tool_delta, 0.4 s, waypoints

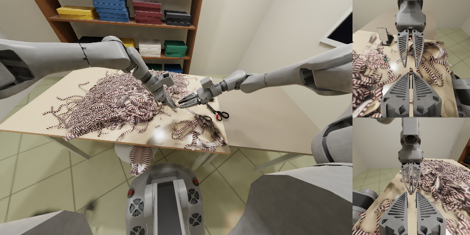R 69 458 475, -86 50 -13, -14 0 99, 29. L 30 474 469, 58 81 8, 14 0 -99, 7. Base. Head -10 51. Camera 592, 7 78 63, 100 -9 0

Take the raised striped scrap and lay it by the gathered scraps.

R503499517500501500501 L500500500500500500496 B500500500 E500500
